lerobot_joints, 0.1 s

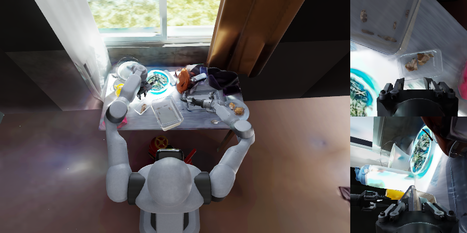R joints 16 55 -84 50 144 -36 -41, 693 -95 115, 41 87 -29, 9 -36 -93, 22. L joints -34 -77 89 -31 -14 -30 76, 697 202 127, 4 8 -100, -68 73 3, 43. Camera -119 0 1317, 48 -3 -88, -2 -100 2
{"right_j1.pos": 15.7, "right_j2.pos": 54.6, "right_j3.pos": -83.6, "right_j4.pos": 49.9, "right_j5.pos": 143.8, "right_j6.pos": -35.8, "right_j7.pos": -40.8, "right_grip.pos": 25, "left_j1.pos": -34.3, "left_j2.pos": -77.4, "left_j3.pos": 89.1, "left_j4.pos": -31.0, "left_j5.pos": -14.3, "left_j6.pos": -30.1, "left_j7.pos": 75.6, "left_grip.pos": 48}

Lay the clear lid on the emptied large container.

{"right_j1.pos": 18.1, "right_j2.pos": 48.6, "right_j3.pos": -82.8, "right_j4.pos": 59.2, "right_j5.pos": 147.4, "right_j6.pos": -32.1, "right_j7.pos": -35.0, "right_grip.pos": 33, "left_j1.pos": -34.3, "left_j2.pos": -77.4, "left_j3.pos": 89.1, "left_j4.pos": -31.0, "left_j5.pos": -14.3, "left_j6.pos": -30.1, "left_j7.pos": 75.6, "left_grip.pos": 47}
